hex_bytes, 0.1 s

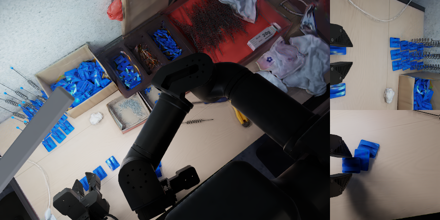R -51 916 -14, -14 96 22, 43 26 -87, 31. L -248 871 -13, -38 79 48, 79 0 62, 29. Camera 943, 0 97 23, 100 0 0

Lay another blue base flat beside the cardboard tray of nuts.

80A7FF80D800800800E3D800800800800800800B84
